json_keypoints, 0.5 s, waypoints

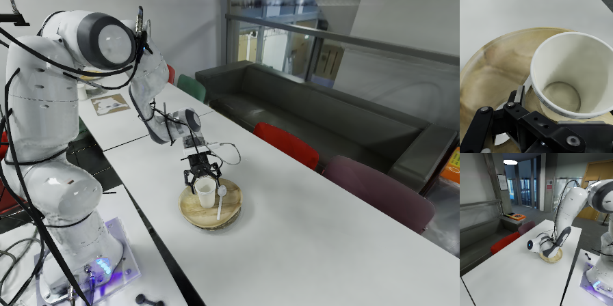R 401 -11 81, -19 -74 -65, -97 25 -1, 87. Camera 100 -527 747, 49 62 -62, 80 -61 2
{"arm": {"points": [423.3, 77.5, 158.3, 452.7, -24.7, 81.1, 349.0, 2.6, 80.0]}}

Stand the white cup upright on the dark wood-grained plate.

{"arm": {"points": [437.1, 132.0, 250.7, 465.0, 29.2, 173.7, 361.4, 57.3, 173.5]}}
